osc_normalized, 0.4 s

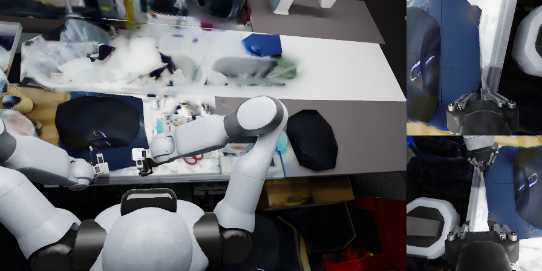R 300 63 110, 5 35 -93, 98 14 11, 42. L 310 264 22, 27 6 -96, -94 -21 -27, 10. Camera 0 -11 1137, 40 -19 -90, -8 -98 18

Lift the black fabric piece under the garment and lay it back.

[0.000, 0.000, 0.000, 0.000, 0.000, 0.000, 0.04, 0.034, 0.009, 0.138, 0.000, 0.000, 0.000, 1.00]
